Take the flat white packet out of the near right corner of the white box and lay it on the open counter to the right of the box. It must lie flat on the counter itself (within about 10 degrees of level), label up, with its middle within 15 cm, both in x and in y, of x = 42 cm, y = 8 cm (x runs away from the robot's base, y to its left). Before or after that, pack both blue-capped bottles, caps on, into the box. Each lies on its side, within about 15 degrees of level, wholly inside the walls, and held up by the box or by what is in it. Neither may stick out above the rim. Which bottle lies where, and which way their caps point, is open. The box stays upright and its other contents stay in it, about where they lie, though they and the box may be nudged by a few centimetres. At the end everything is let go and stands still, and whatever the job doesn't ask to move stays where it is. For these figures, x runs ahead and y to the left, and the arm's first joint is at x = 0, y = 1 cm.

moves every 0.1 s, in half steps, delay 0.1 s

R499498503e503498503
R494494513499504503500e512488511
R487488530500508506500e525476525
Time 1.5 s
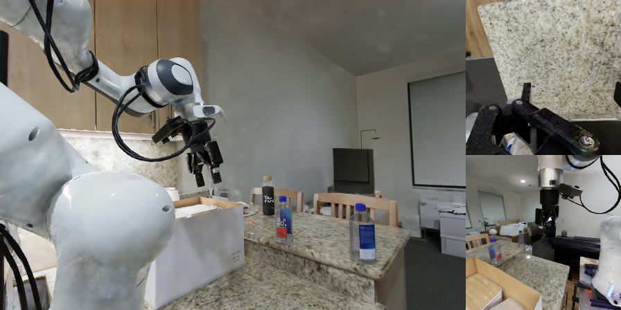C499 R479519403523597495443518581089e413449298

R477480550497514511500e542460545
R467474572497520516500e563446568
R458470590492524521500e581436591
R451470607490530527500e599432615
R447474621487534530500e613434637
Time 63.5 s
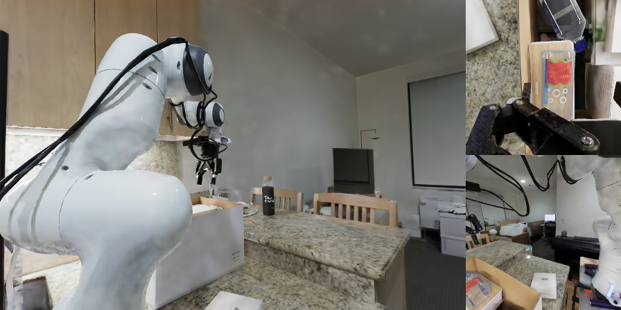C499 R466527479487597478432507573088e458450376

R501504504
R501502504
R501502504
R501502504
R501502504
R501502504
R501502504
R501502504
R501502504
R501500504
R501500504
R501498504
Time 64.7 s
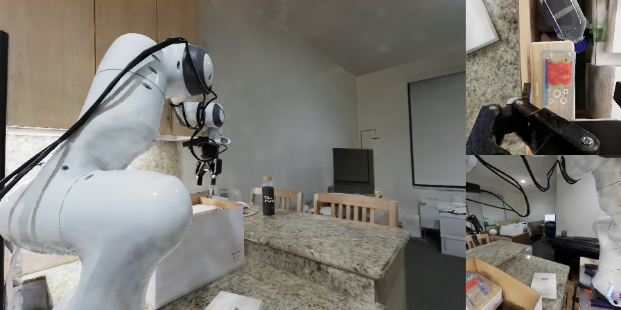C499 R466528479487597478432507573088e458450376

R501498504
R501498504
hold
hold
hold
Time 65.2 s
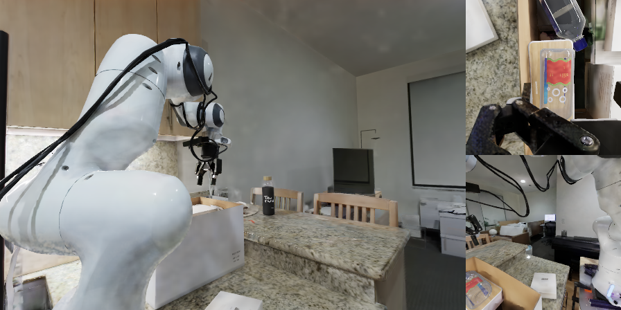C499 R466528480487597478432507573088e458450376

done
